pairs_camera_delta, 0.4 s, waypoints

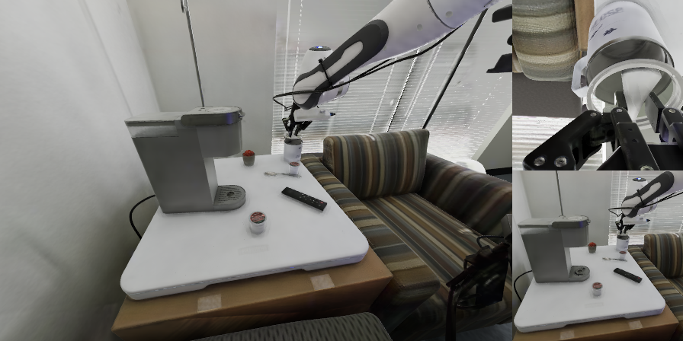R 178 -175 778, -5 60 80, -99 8 -12, 25. Camera 375, -2 -86 -50

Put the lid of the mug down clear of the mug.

position x=+5 y=-5 z=-11 rotation rx=-1.0 ry=+0.6 rz=-0.8 grip=-25
